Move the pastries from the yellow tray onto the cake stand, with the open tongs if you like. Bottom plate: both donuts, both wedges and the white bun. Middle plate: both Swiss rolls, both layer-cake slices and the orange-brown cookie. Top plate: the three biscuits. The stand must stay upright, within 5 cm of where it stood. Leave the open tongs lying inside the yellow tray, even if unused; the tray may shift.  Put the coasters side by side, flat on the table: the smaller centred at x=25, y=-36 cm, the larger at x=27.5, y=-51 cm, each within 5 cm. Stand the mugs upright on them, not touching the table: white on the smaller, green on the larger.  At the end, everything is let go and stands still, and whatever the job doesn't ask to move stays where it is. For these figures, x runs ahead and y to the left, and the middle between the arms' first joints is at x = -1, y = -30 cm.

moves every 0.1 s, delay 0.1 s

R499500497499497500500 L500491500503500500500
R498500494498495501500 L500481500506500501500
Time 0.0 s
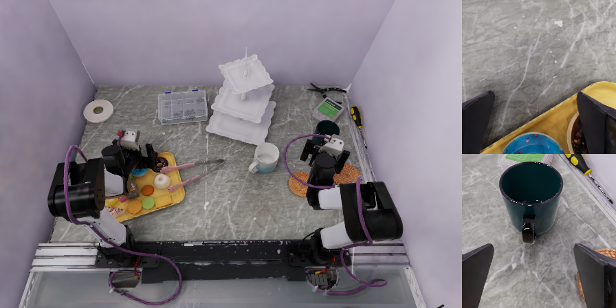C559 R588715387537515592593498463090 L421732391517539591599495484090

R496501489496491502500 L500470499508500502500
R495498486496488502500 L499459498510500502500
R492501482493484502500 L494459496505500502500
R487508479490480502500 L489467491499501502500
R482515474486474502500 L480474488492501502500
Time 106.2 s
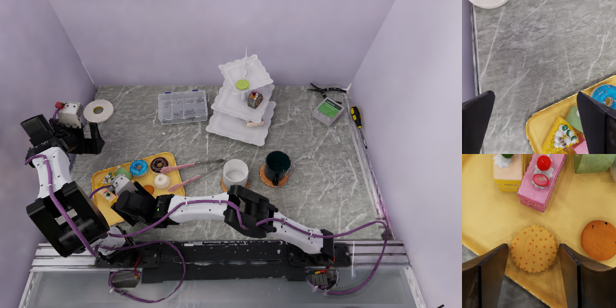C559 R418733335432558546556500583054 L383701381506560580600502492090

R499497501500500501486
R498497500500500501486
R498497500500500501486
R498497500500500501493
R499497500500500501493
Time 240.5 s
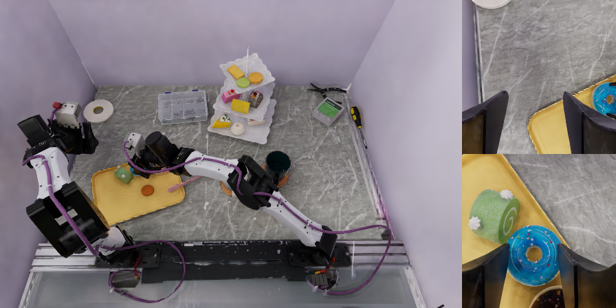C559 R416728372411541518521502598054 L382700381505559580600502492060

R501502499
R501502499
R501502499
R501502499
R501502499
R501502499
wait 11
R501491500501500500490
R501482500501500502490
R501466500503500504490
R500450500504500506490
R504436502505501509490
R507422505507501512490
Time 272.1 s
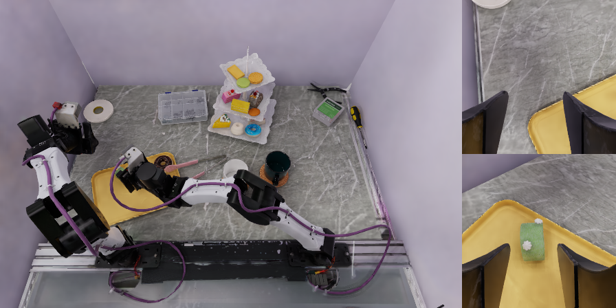C559 R413713359418517554555503583054 L382700381505559580600502492060

R499499498502498499500
R499499498502498498500
R500500498502498498500
R500500498502498498500
hold
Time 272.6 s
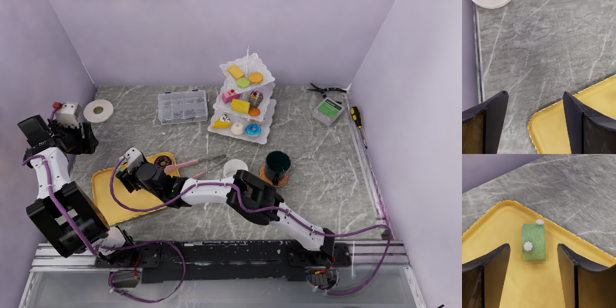C559 R413713359417517553554502584054 L382700381505559580600502492060

hold
hold
hold
hold
R494509504
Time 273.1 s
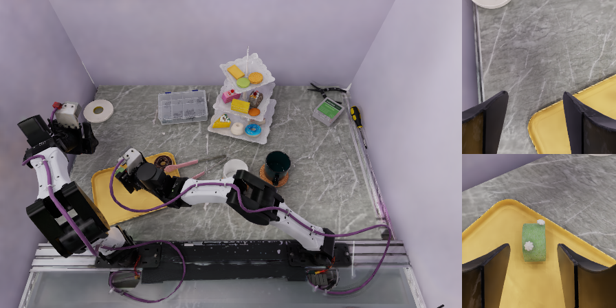C559 R412713359416517552553500585054 L382700381505559580600502492060

R487517508
R483526510
R486537510499500499500
R494541507
R498536505
R499524504
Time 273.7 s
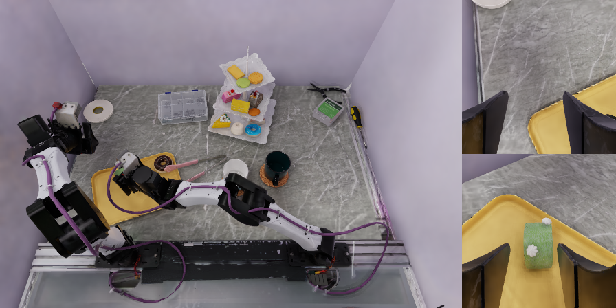C559 R408723360416518551552500585054 L382700381505559580600502492060

R499515505
R499508505500501503500
R500505505
R500505504
R500503504
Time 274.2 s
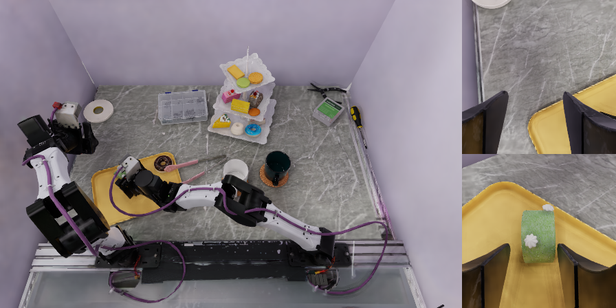C559 R407728360416518551552500585054 L382700381505559580600502492060

R500503504
R501503504
R500503504
R500503502
R500501502
R500499502
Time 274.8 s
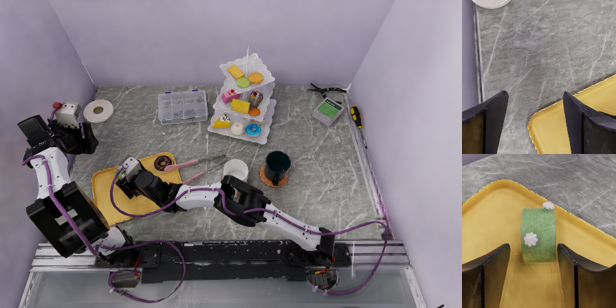C559 R407729360416518551552500585054 L382700381505559580600502492060

R500497502
R500497502
R500497501
R500498501
R500498501
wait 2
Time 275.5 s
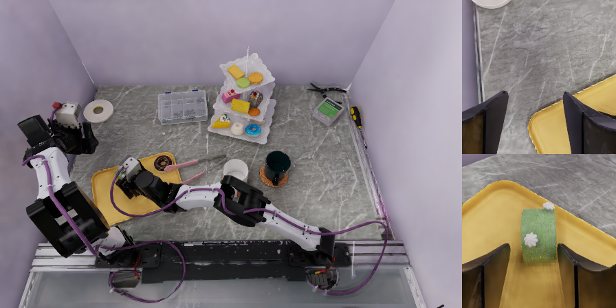C559 R407729360416517551552500585054 L382700381505559580600502492060

hold
R501500501500500500493
R501500501500500500493
R501500501500500500486
R501500500500500500486
R500500500500500500486
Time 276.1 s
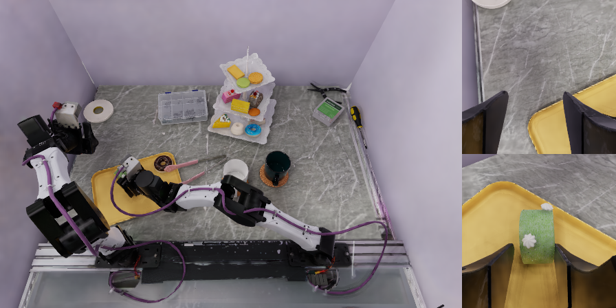C559 R407729361416517552552501585042 L382700381505559580600502492060

R500500499500500500486
R500500499500500500486
R500500499500500500486
R500500499500500500486
R500500499500500500486
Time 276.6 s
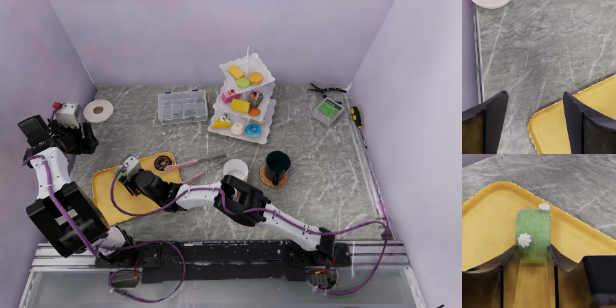C559 R407729361416517552552501585030 L382700381505559580600502492060

R500500499500500500493
R500500499500500500493
R500500499500500500493
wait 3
R500490499501500501490
R500480499501500502490
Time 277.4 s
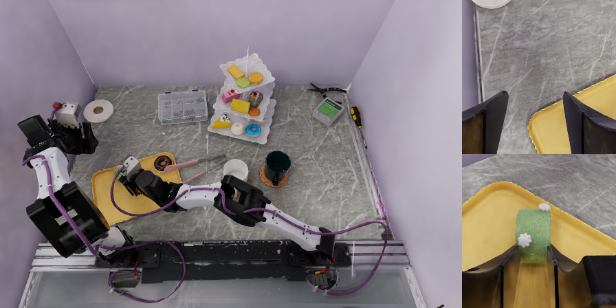C559 R407729361416517552552501585030 L382700381505559580600502492060

R500465499502500505490
R500449499503500507490
R508431502502496506490
R516415506501492505490
R536412512499488501490
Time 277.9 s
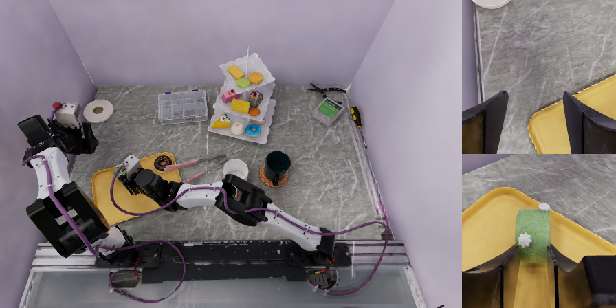C559 R408723360415516551551501586030 L382700381505559580600502492060

R552419519498486498490
R570439521498486494490
R578457518498486492490
R581474512498486490490
R581479508499486490490
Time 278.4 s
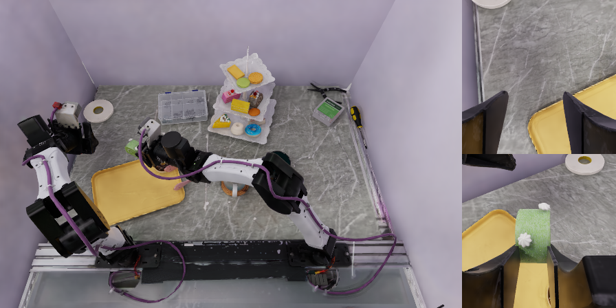C559 R429696371410516541542505591030 L382700381505559580600502492060

R581480507500488491490
R583479508500489493490
R584480509501490494490
R584483509500490494490
R584488509500490494490
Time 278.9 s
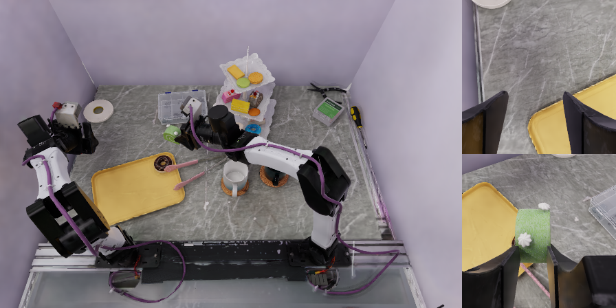C559 R461686380409522534536505593030 L382700381505559580600502492060

R584492508499490494490
R584496507499491495490
R583498506499491495490
R580499506498491496490
R577500506498490496490
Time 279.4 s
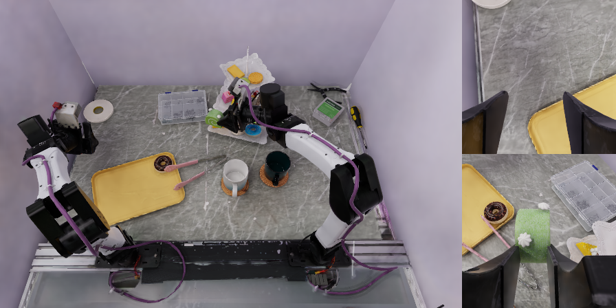C559 R495679392409524534536503593030 L382700381505559580600502492060

R571500506498490497490
R565494507499490499490
R559494508500490500490
R556502510498490500490
R554510513496491501490
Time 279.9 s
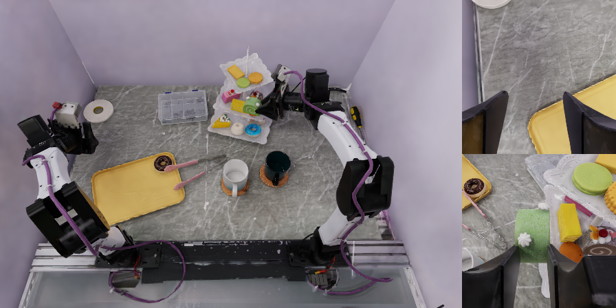C559 R525675402409525534535499594030 L382700381505559580600502492060

R553512514495492502490
R549512515495492503490
R546510515495493504490
R538510515496493505490
R533511515495493506490
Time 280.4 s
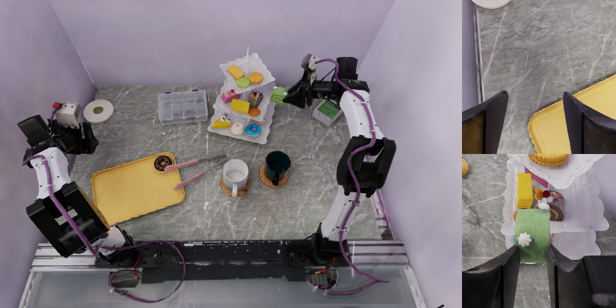C559 R549677416409526533534497594030 L382700381505559580600502492060

R524512516495493507490
R518512518495493509490
R510513515494494509490
R503513513493495510490
R497511510493495510490
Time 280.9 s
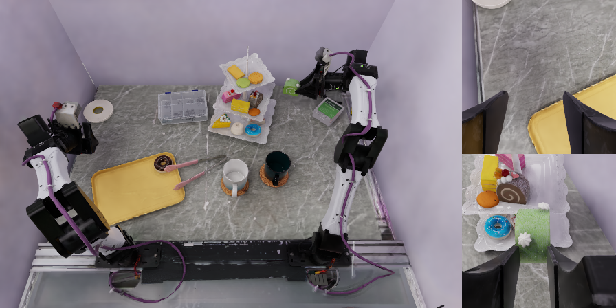C559 R560682430408524531531495595030 L382700381505559580600502492060

R493509509494496510490
R490507508494496510490
R487508506492496510490
R488504502493496509490
R490501498494497507490
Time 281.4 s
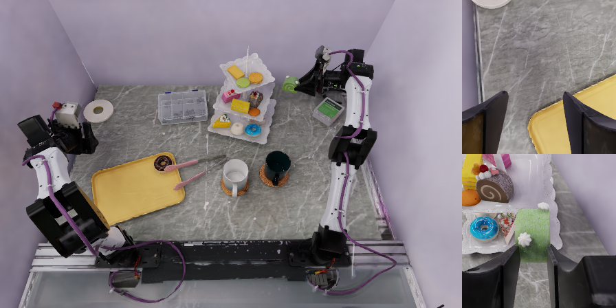C559 R561686437407520531530496595030 L382700381505559580600502492060

R490500493494496507490
R490499491494496506490
R490500491494496506490
R490503491493496506490
R491505491493496506490
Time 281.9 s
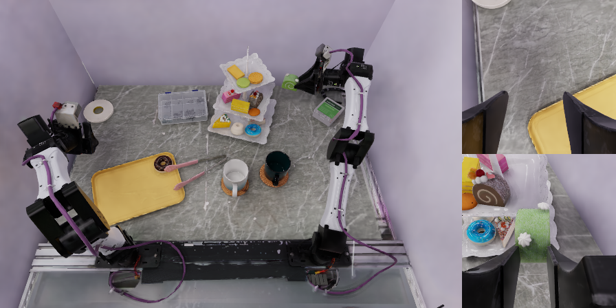C559 R560685438406518530530496595030 L382700381505559580600502492060

R494504492494497504490
R498500495497499502490
R500497497
R501496499
R501498501
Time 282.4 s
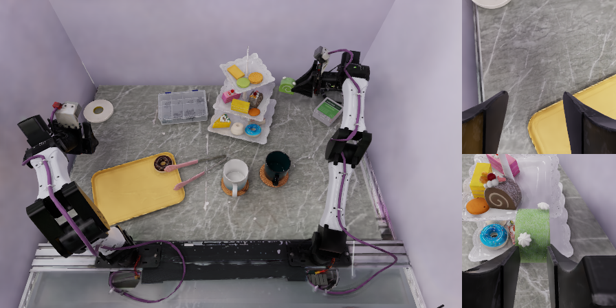C559 R558686436405515527527504596030 L382700381505559580600502492060

R502498501
R502498501
R502498501
R501498501
R501498501
R501498501
R501498501
R501499501
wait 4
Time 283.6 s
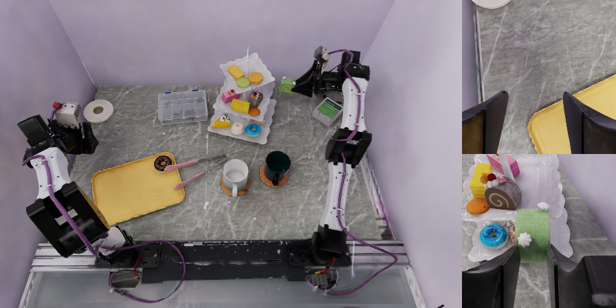C559 R558686436405515527527503596030 L382700381505559580600502492060

hold
hold
R493499502
R486498503
R479498506
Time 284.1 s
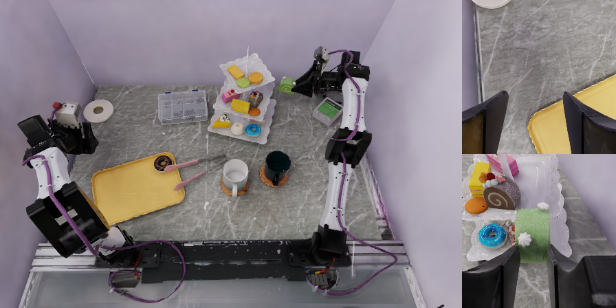C559 R558686436405515527527502596030 L382700381505559580600502492060

R471499507497498499490
R476498505498501500490
R477494506499500499490
R488493505
R493487506503502499490
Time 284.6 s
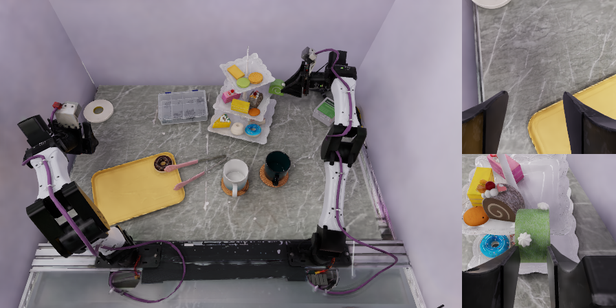C559 R548690437404516522523506597030 L382700381505559580600502492060

R500488505502502499490
R501491502
R501490502
R501494501
R500500500497502499490
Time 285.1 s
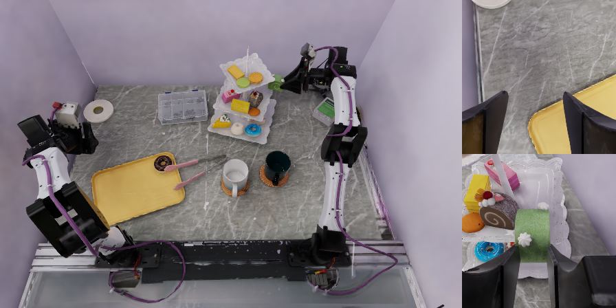C559 R548686439404516524524501597030 L382700381505559580600502492060

R501505500496501500490
R500505500497501500490
R500504499
R500503500
R500502500
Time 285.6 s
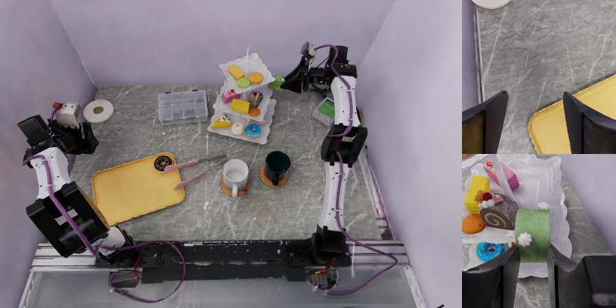C559 R548687439405517525526505597030 L382700381505559580600502492060

R500496501
R500496501
R500495500
R499495499
R499495499
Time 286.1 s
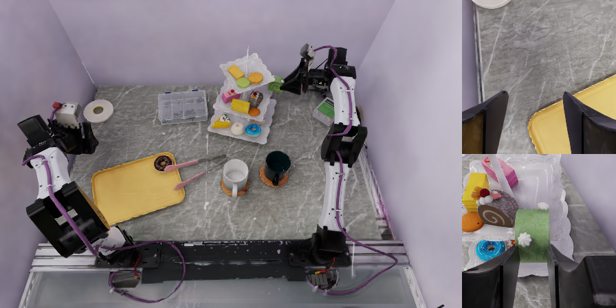C559 R548688439405517525526505596031 L382700381505559580600502492060

R500494499
R500493500
R500496500
R500497500
R500498500
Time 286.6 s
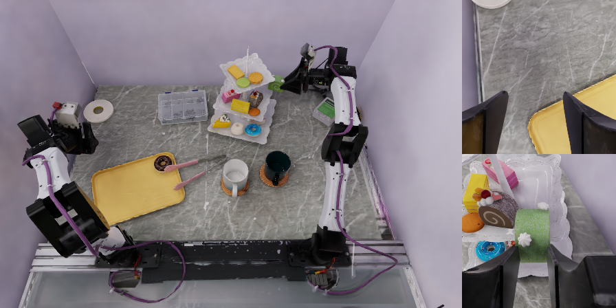C559 R548687439405517525526504597031 L382700381505559580600502492060

hold
hold
R500503499
R499504499
R500504499
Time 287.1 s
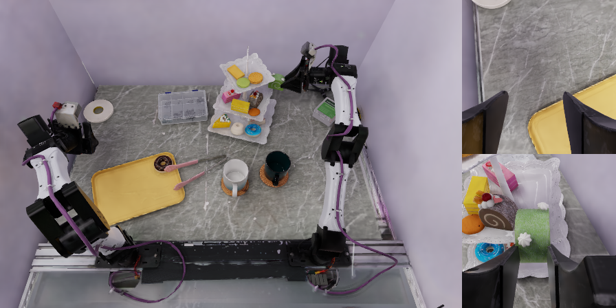C559 R548685439405517525526502597031 L382700381505559580600502492060

R500504500
R496506501
R492507502
R487509503499501501490
R482506504
R478499506503502501490
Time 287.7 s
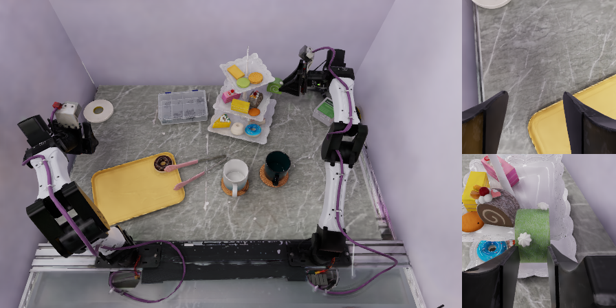C559 R546690439404517524526508596031 L382700381505559580600502492060

R477494511506502500490
R476500511505501500490
R479504513505502499490
R485507511503502499490
R488510510502503499490
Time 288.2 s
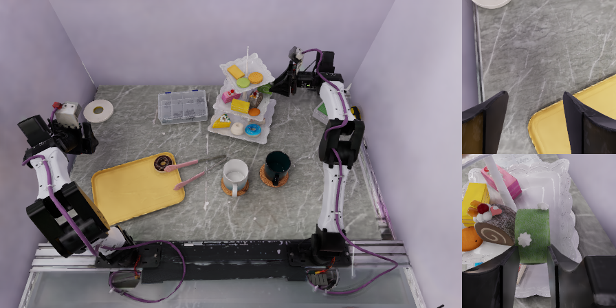C559 R538691440404515523525507597031 L382700381505559580600502492060

R490508509502503499490
R491510509502503499490
R494507507501503499490
R497505506501503498490
R499505505501503498490
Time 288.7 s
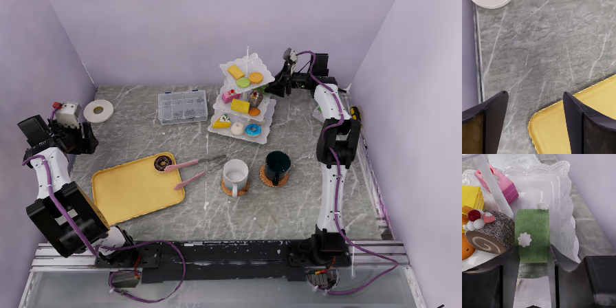C559 R534693441404515524525505597031 L382700381505559580600502492060

R500504505501503498490
R500504504
R500504504
R500504503
R501503503
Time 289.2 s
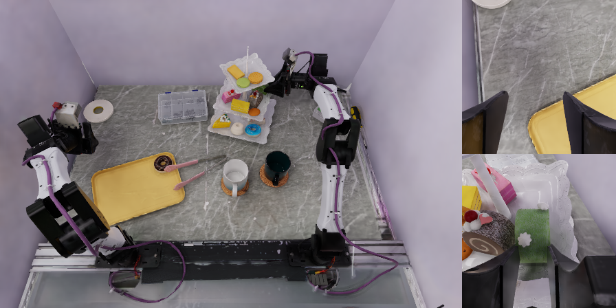C559 R534694442404515525526504597031 L382700381505559580600502492060

R501503502
R501503502
R501502501
R501502501
R501502500
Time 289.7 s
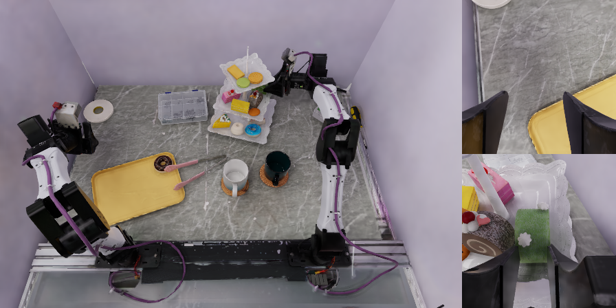C559 R533694442405516526527504596031 L382700381505559580600502492060

R501502500
R501502500
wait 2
R500501500499500500514
R500500500499500500512
R505494498499500500510
R509488495
R514483493
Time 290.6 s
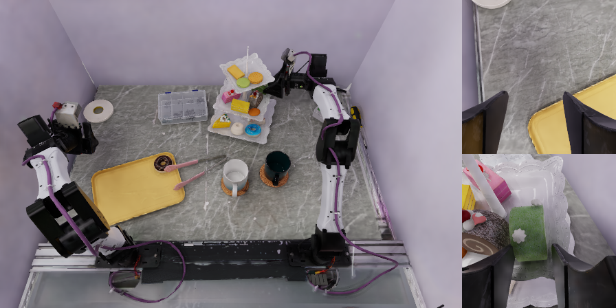C559 R534695442405517527529505596042 L382700381505559580600502492060

R519477491501497502500
R525475490503497502500
R527476488504496502500
R524479481504494503500
R519479476505493503500
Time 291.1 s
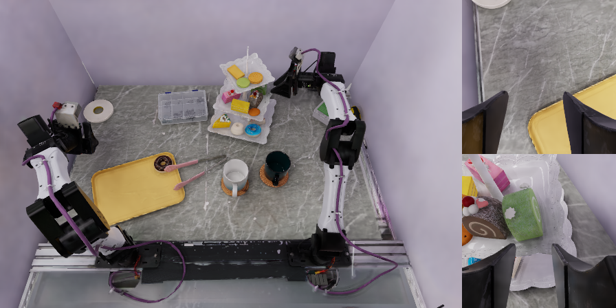C559 R542693441407520529531507595042 L382700381505559580600502492060

R510478464505492503500
R503473455506492502500
R489469444505492501500
R478465441507492500500
R467469443506493499500
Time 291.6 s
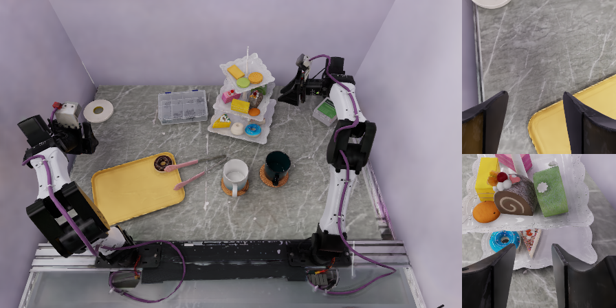C559 R546692428406523526529509595042 L382700381505559580600502492060

R459476448505493498500
R451484456505493497500
R450490461503494496500
R449495464502495496500
R448496466502496496500
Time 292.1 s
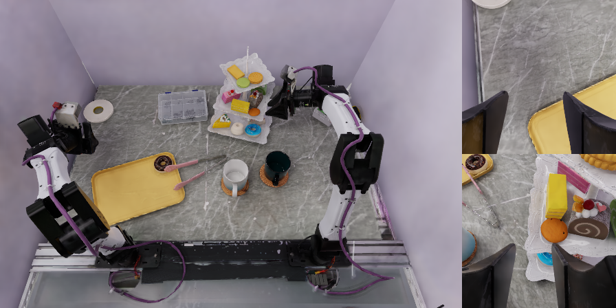C559 R531687407406529519522506597042 L382700381505559580600502492060

R446497468502495496500
R444497469502495496500
R439501470502493495500
R435506467501492495500
R430512467501489494500
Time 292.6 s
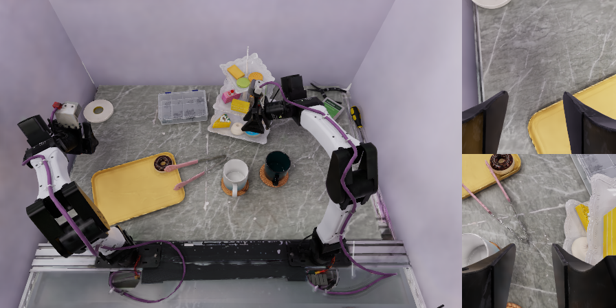C559 R509689391408538510513505599042 L382700381505559580600502492060

R428518467501487494500
R433524473502485495500
R436531481501483495500
R445536491501483496500
R451535495502482498500
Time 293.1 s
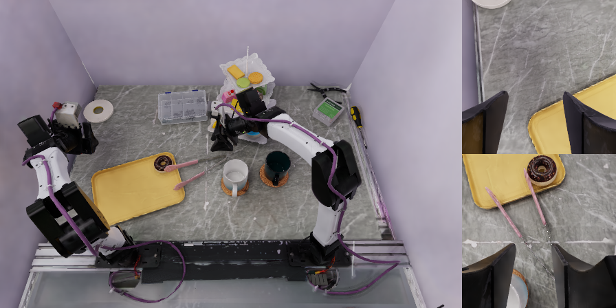C559 R483698376412547493494505600042 L382700381505559580600502492060

R463533496502482499500
R469530497501482500500
R475524499501484501500
R479519499500486502500
R485510496499489504500
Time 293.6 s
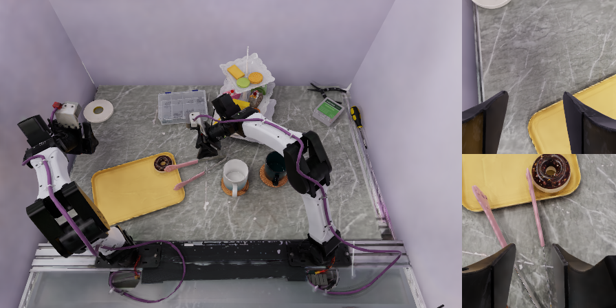C559 R472712376417552481479504598042 L382700381505559580600502492060

R488503494498491505500
R490499493498492505500
R490497494498493505500
R490497495498494505500
R490498494497494505500
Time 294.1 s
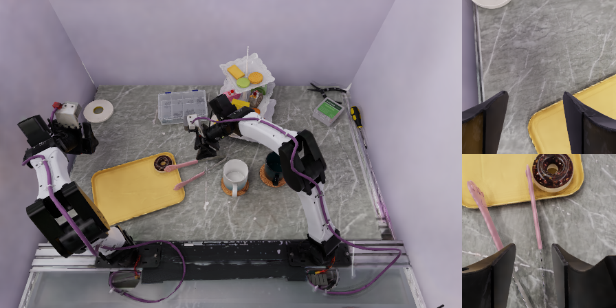C559 R471714377418553478476503597042 L382700381505559580600502492060

R492500494497495504500
R495500495497496503500
R497499496498497502500
R499497498
R500497500
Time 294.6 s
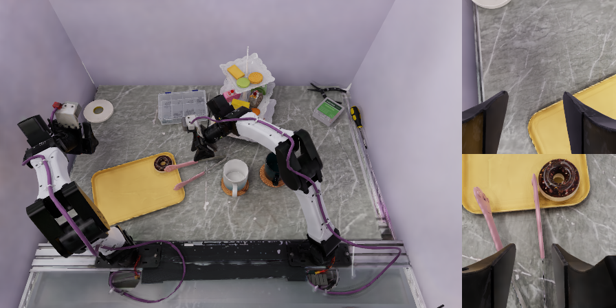C559 R469714375418549472471505595042 L382700381505559580600502492060

hold
hold
hold
hold
R495508502502499500493
R489516502502496500493
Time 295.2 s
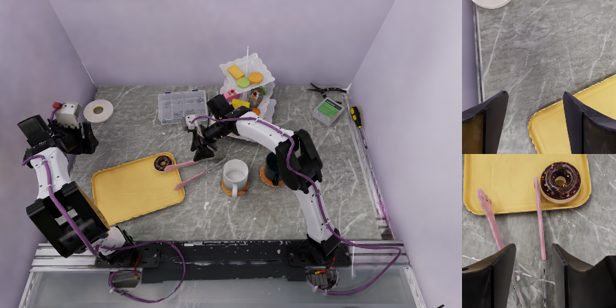C559 R468713375417549471470505595041 L382700381505559580600502492060

R486525503503495500489
R486531503503495500493
R492531500502497500495
R494525502503498502500
R496519503503499502500
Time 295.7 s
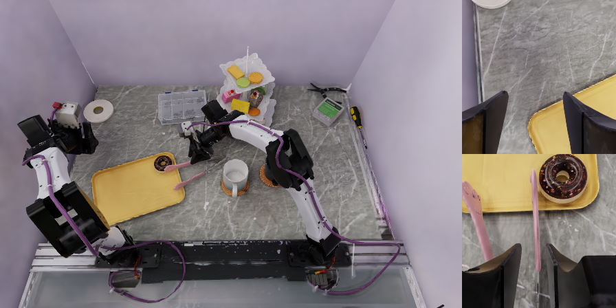C559 R465722375419550468465504594030 L382700381505559580600502492060

R499521500
R501520498
R502518497
R501512498
R501509498
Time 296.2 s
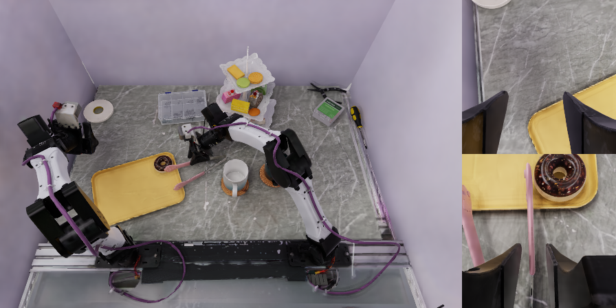C559 R464726376419549469465502594030 L382700381505559580600502492060

R501509498
R501508498
R500505499
R500503499
hold
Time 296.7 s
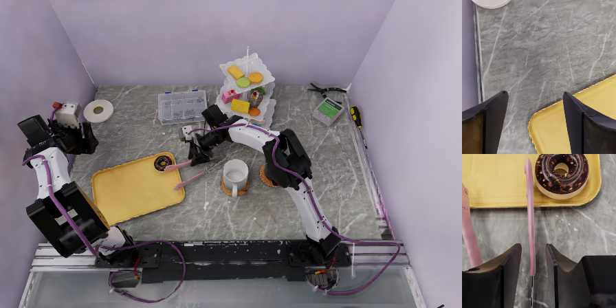C559 R465728376419549469465502594030 L382700381505559580600502492060

hold
hold
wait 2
R500499500499500500490
R500499500499500500490
R500499500499500500482
